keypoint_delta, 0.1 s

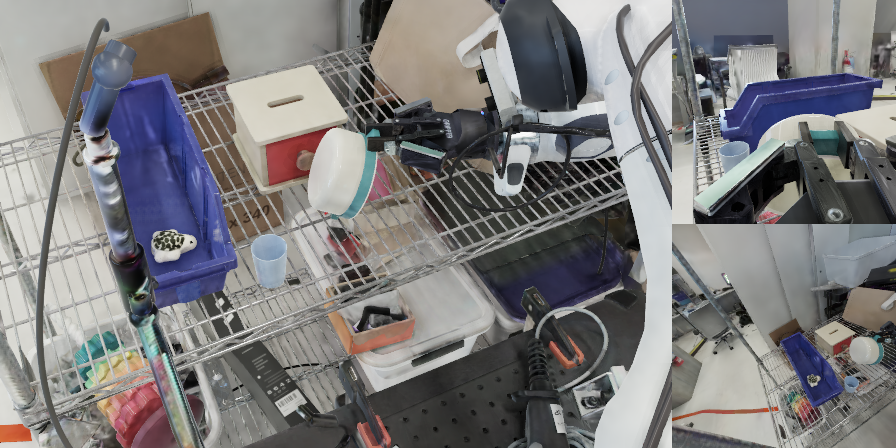R 54 703 831, -100 0 -5, -5 1 100, 25. Camera 856, 0 73 69, 100 0 0

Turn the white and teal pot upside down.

R520516499499509528502508479
